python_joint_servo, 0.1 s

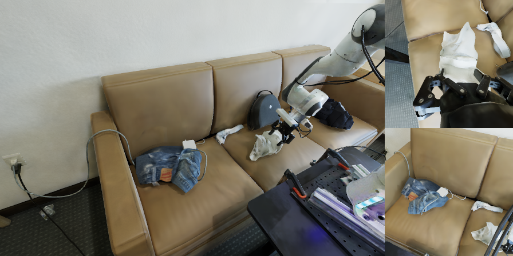R joints -35 66 4 -103 49 152 24, 459 -201 100, 12 44 -89, 97 -26 0, 89. Camera 43 607 835, 64 -38 -67, -46 -89 6
arm.servo_j([-0.603, 1.150, 0.078, -1.801, 0.853, 2.645, 0.416])
arm.gripper.move(0.089)

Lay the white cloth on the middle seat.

arm.servo_j([-0.602, 1.144, 0.078, -1.807, 0.850, 2.653, 0.418])
